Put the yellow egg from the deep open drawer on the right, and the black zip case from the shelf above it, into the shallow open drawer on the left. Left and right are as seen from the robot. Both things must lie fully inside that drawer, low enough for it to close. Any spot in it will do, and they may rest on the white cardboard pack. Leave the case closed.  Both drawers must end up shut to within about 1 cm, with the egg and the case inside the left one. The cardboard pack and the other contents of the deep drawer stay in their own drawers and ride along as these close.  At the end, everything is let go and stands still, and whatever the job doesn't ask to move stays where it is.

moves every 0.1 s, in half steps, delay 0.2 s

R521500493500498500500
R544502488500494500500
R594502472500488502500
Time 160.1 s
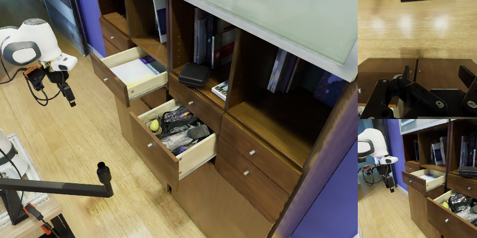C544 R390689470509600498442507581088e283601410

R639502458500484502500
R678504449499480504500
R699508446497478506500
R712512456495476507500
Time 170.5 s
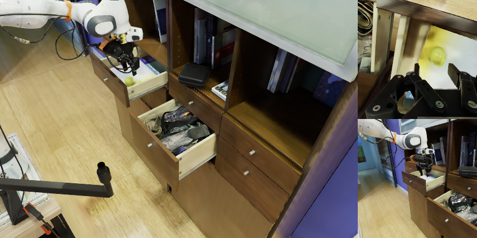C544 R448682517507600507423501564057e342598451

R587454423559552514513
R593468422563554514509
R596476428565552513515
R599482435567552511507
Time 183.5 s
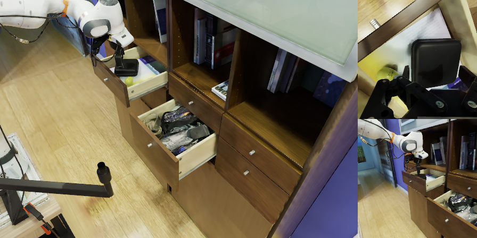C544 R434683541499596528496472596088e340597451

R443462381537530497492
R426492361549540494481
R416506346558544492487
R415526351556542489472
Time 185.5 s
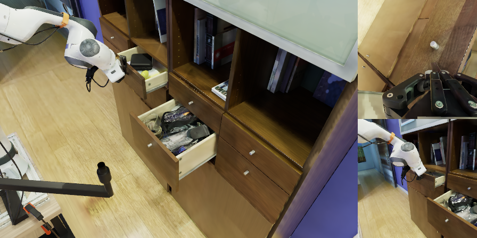C544 R443690525521575563524434571000e333593442

R608512565504506501500
R588510550504504501500
R577508541
R568506533504504501500
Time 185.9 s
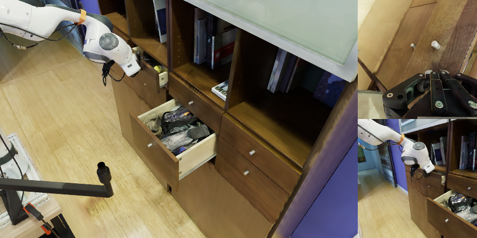C544 R457690535521575562524434571000e343599453

R561506528504506501500
R548506520504506501500
R537508513
R526508505
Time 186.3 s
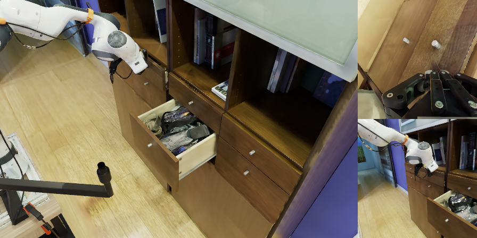C544 R464690540521575562524434571000e348602457

R522508503
R518508500
R518508500
R514506502
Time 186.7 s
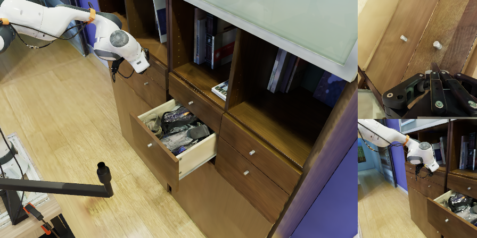C544 R466690541522575562524434571000e349603459

R510506503
R505502505
R501500504
R501498504
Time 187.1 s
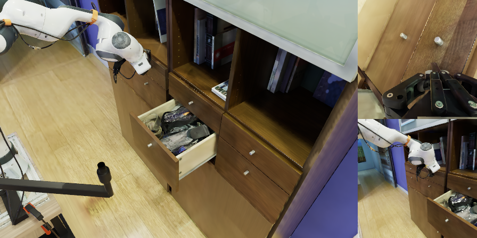C544 R468691540522575563527434570000e351604459

R501498504
R501498504
R501496504
R501496504
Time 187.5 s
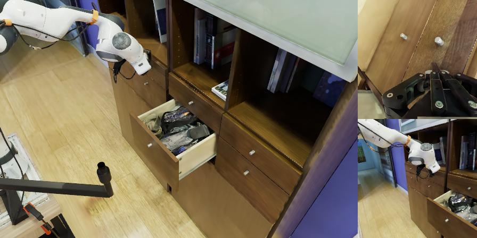C544 R468692540522575563527433570000e351604459

R501496504
R501496504
R501496504
R490496487
R478496467
R458500418
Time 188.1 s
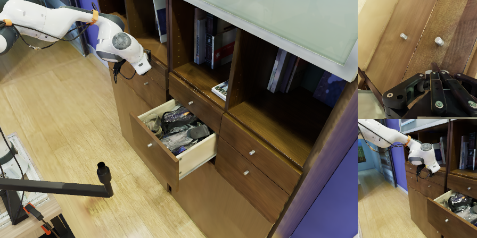C544 R468692540522575563526433570000e351604459

R439504371
R426512325500504498500
R420516300
R417520291502506498500
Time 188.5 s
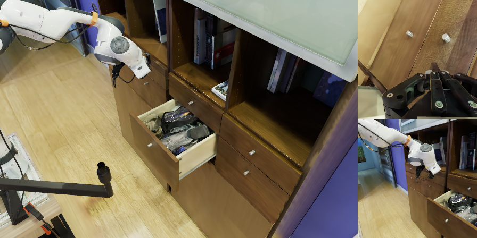C544 R467692532523574563525433569000e349602455

R413526293504506501500
R410528300504506501500
R409530306506504503500
R410528311506502503500
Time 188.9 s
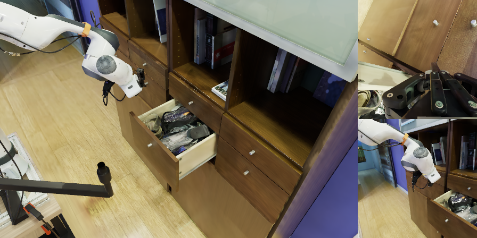C544 R462695503527573563527432568000e342596444

R414528315508502503500
R426546329508502503500
R436564344506502503500
R460596388
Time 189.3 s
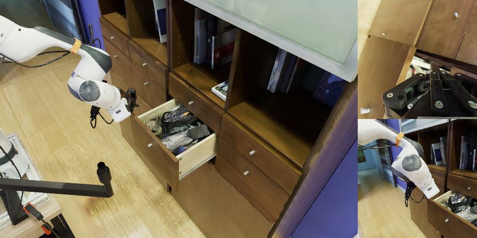C544 R456700473530572563529431566000e336594434

R483618427
R510616473
R530604502499498506500
R553570527497496506500
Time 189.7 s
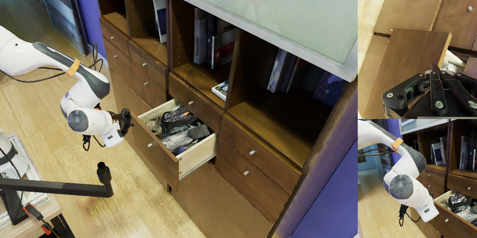C544 R453710455532570564529428563000e339595433

R567540543
R583520561
R593510575
R607506587
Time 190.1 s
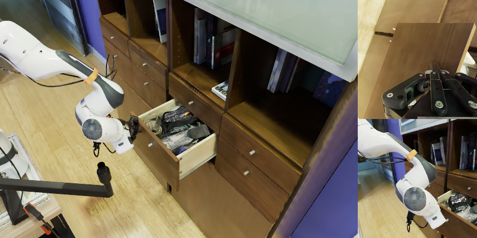C544 R461720458530570564528429564000e352600439

R615506592
R619506594501504504500
R619506594501504504500
R613508592501504504500
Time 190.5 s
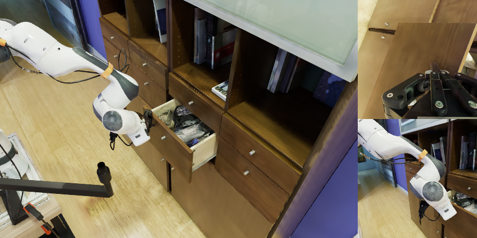C544 R476720469530570564527429565000e361606445

R609508587499504506500
R591508571499502506500
R575508556
R557508542
